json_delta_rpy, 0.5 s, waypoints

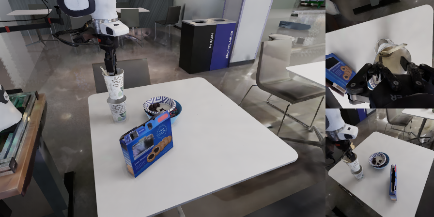R 458 -32 229, 0 1 -100, 25 97 1, 52. Camera 401 -761 553, 29 76 -57, 94 -35 1

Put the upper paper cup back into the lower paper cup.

{"arm": {"position": {"x": 1.6, "y": -2.0, "z": -1.1}, "rotation": {"roll": -0.2, "pitch": 0.0, "yaw": 0.1}}}
